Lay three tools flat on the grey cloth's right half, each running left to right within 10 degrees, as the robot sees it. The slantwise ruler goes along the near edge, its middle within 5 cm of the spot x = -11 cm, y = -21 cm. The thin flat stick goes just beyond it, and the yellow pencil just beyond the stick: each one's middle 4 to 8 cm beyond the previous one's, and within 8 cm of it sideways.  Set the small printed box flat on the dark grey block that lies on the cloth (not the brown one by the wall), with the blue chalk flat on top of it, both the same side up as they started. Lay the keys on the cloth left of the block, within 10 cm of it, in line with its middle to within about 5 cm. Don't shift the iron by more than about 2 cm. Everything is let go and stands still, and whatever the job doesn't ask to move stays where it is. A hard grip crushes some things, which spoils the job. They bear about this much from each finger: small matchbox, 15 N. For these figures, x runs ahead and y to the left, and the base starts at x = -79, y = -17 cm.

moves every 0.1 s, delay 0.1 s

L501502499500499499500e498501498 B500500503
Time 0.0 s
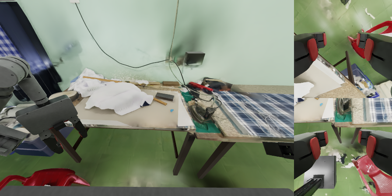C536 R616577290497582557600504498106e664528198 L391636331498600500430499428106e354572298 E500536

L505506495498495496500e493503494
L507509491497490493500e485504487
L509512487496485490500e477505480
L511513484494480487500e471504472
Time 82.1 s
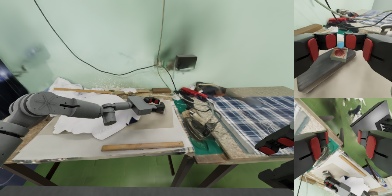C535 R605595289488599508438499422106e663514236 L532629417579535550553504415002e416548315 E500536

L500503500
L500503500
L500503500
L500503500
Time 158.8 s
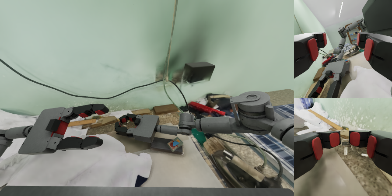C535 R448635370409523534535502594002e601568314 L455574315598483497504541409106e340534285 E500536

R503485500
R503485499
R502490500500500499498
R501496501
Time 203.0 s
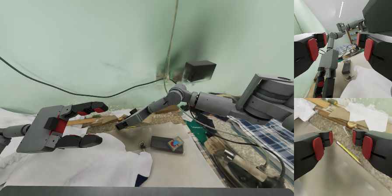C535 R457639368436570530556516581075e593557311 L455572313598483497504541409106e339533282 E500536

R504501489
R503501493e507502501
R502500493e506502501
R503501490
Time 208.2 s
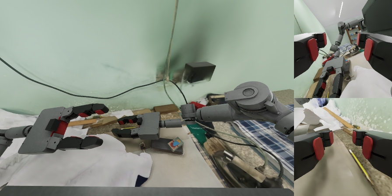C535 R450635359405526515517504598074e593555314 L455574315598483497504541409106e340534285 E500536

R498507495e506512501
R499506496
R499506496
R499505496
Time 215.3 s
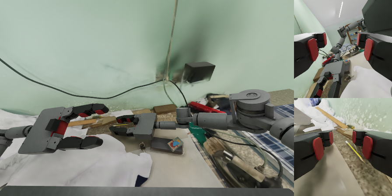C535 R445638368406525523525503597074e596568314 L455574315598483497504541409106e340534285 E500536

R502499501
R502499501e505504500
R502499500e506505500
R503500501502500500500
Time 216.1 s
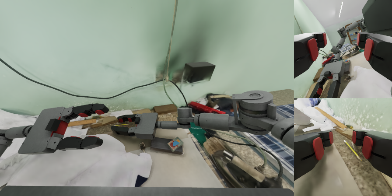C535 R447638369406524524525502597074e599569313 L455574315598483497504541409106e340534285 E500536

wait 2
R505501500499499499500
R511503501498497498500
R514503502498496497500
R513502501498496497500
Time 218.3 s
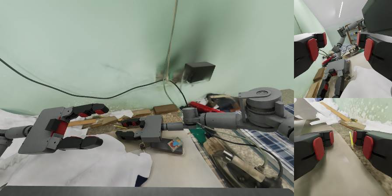C535 R455643361406529518520504598074e605566314 L455574315598483497504541409106e340534285 E500536

hold
R500498504
R498495507
R496495506
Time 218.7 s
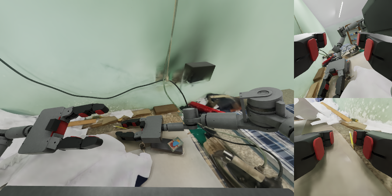C535 R455642362406529518520505598074e605566314 L455574315598483497504541409106e340534285 E500536

R495495506
R495496505
R494496505
R495496504
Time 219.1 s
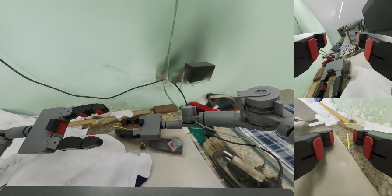C535 R453641365406529518520505598074e602565314 L455574315598483497504541409106e340534285 E500536

R498498502
R498499502
R496499503501500501500
R495499502
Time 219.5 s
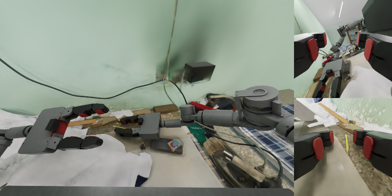C535 R452640366406529518520504598074e600565314 L455574315598483497504541409106e340534285 E500536

R496500502501500502500
R497500502e500510499
R497500502
R497500502501501501500
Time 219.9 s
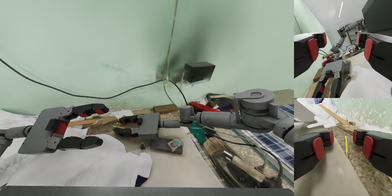C535 R450640367405526519520503598074e599568314 L455574315598483497504541409106e340534285 E500536

R498499502
R498499502
R498500502
R498500501500500501500
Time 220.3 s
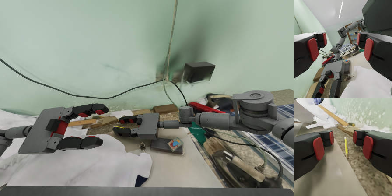C535 R450640368405526520521503598074e599570313 L455574315598483497504541409106e340534285 E500536

R498499501
R498499501501500501500
R498499502
R498500501
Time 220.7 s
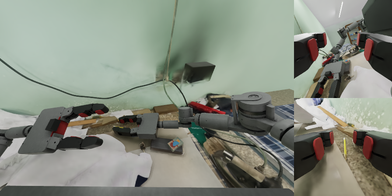C535 R449640368405524520521502598074e598571313 L455574315598483497504541409106e340534285 E500536

R498500501501500501500
R498500501
R498500501
hold
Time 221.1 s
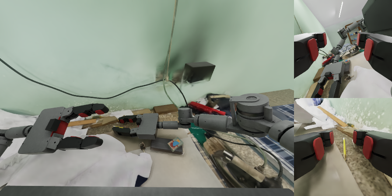C535 R448640369405523520521502598074e597573313 L455574315598483497504541409106e340534285 E500536

hold
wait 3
R498503503500500503490
R495507504499500504490
R496510502499500504500
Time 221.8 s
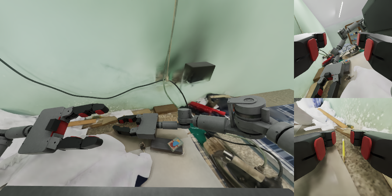C535 R447642370404520520521502598064e596576312 L455574315598483497504541409106e340534285 E500536

R499509502500500503500
R499507500
R499504499
R500503500
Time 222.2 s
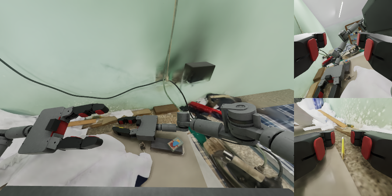C535 R446643370403517520521503598062e592582310 L455574315598483497504541409106e340534285 E500536

R500502500
R500502499500500500460
R500502500500500500460
R500500500500500500483
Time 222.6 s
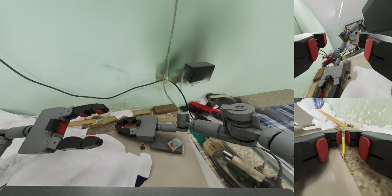C535 R446643370403516520520503598020e592582310 L455574315598483497504541409106e340534285 E500536

R501500500500500500485
R501501500
hold
hold
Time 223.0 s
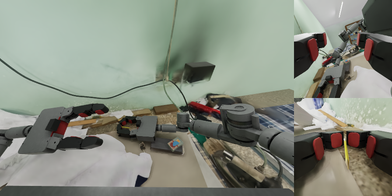C535 R446644370403517520521504598001e592582310 L455574315598483497504541409106e340534285 E500536

hold
hold
R500494500
R500488501
R500492501
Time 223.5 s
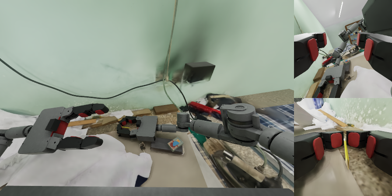C535 R447642370403517520521503598001e593580311 L455574315598483497504541409106e340534285 E500536

R501491499500500498500
R502488497500500497500
R504485498500501497500
R503484498500501497500
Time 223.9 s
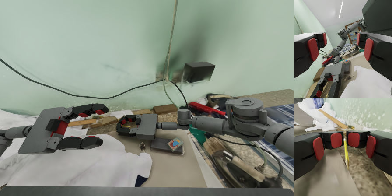C535 R447638369404520520521503598001e596575312 L455574315598483497504541409106e340534285 E500536

R503489500
R502494501
hold
hold
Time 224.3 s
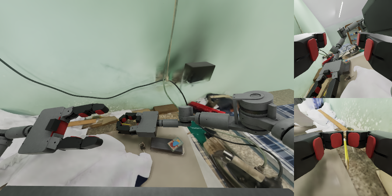C535 R448635369405522520521502598001e599569313 L455574315598483497504541409106e340534285 E500536

hold
R502498497501499499500e502495501
R508495489502497498500e508486502
R518492479503494496500e516475503
R529490471504492495500e522464502
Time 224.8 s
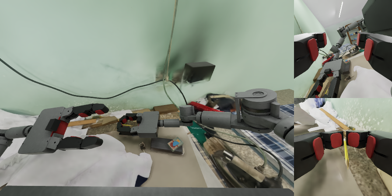C535 R452634364405525517517499599001e603563314 L455574315598483497504541409106e340534285 E500536

R541491465504491494500e527455499
R553491461503491493500e532448494
R561490456501492492500e535444487
R568488460500495493500e536443480
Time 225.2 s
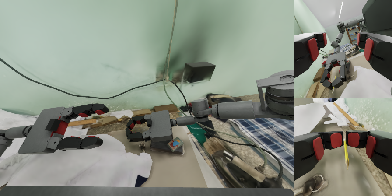C535 R477631344407536504502494600001e617541309 L455574315598483497504541409106e340534285 E500536

R569486462498499494500e535445474
R567482464496502495500e534448468
R559478466496503498500e531455466
R549477471496504500500e527463466
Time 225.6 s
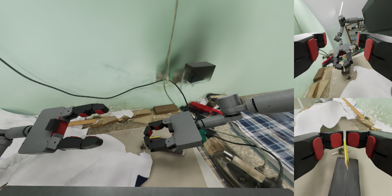C535 R501625330409541503503499600001e629523300 L455574315598483497504541409106e340534285 E500536

R538480477496505500500e522472470
R526483483497505501500e516480476
R514488490498503501500e510489485
R505495497e504496494
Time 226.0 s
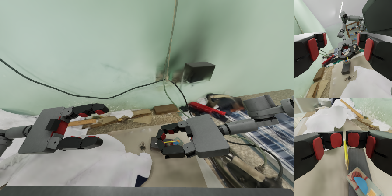C535 R512618321409540506509504600001e636513290 L455574315598483497504541409106e340534285 E500536

hold
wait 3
B495498503
B491496506
B486494509
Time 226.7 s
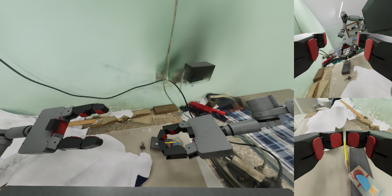C535 R512617320409540506508504600001e637513288 L455574314598483497504541409106e340534283 E500536

B483493510
B482492511
B482492511
B482491511
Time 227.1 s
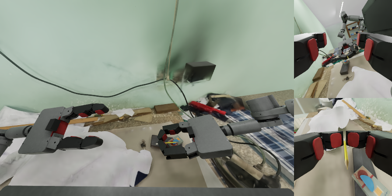C535 R508622319409540505508504600001e633518288 L451578312598483498505541409106e336539281 E500536

B482491512
B482491512
B482492512
B482492512
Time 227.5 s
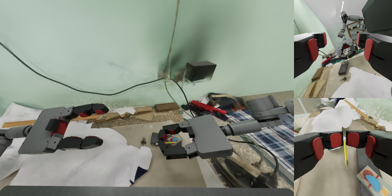C535 R509620316409540506509504600001e633515284 L452576311598483497504541409106e336536281 E500536

B482492512
B482491512
B482491512
B482491512
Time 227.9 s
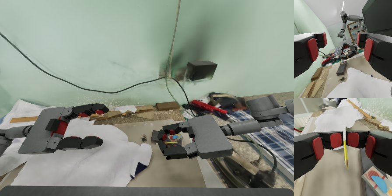C535 R513617321409540505508504600001e638512290 L456573315598483498505541409106e341533283 E500536

B482492511
B482492511
B482492511
B482492512
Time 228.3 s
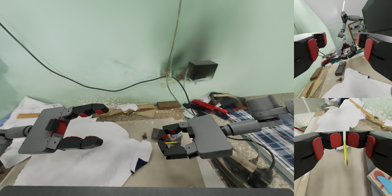C536 R512620317409540507509504599001e636515284 L455576311598483496503541409106e339536282 E500536

B482491512
B482491512
B482491512
B482492512
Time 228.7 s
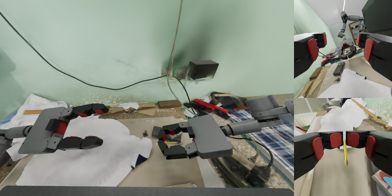C535 R511619320409540505508504600001e636515289 L454575314598483497505541409106e339536284 E500536

B482492512
B482492512
B482492512
B482491512
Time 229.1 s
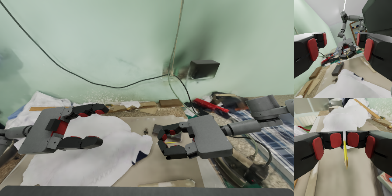C535 R512620321409540505508504600001e637515290 L455576315598483497505541409106e340536284 E500536

B482491512
B482491512
B482492511
B482492511
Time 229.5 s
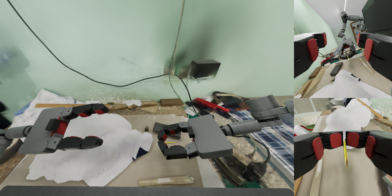C535 R511618323409540506508504600001e635514292 L453574318598483497504541409106e338535288 E500536

B482492512
B482492512
B482491512
B482491512
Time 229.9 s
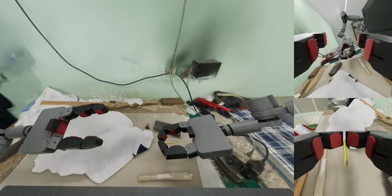C535 R513617320409540504506504600001e638512291 L456573313598483499506541409106e341534280 E500536

B482491512
B482492512
B482492511
B482492511
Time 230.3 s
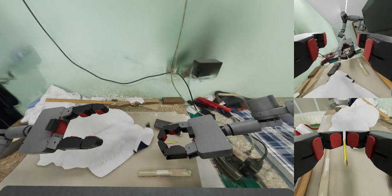C535 R512617320409540506508504600001e636512289 L454573315598483497504541409106e339533284 E500536

B482492511
B482492512
B482492512
B487493509
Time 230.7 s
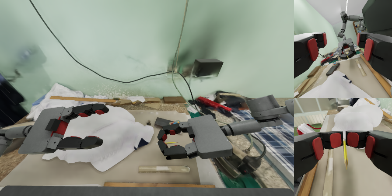C535 R511619319409540505508504600001e636514288 L454575312598483498505541409106e339535282 E500536

B491495506
B495497503
hold
hold
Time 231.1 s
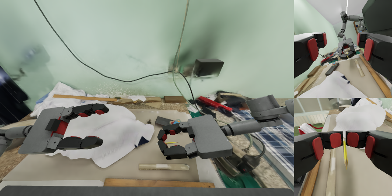C536 R514620319409540506509504600001e639516287 L457576314598483497504541409106e342537284 E500536

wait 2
R499506500
R499511500500499501500
R499514500
R499514499500498500500
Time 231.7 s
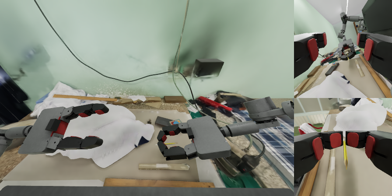C536 R514625320409540506508504600001e639519290 L457576314598483496504541409106e342537284 E500536

R499508499
R499508499
R498512500500499501500
R498515500500498501500
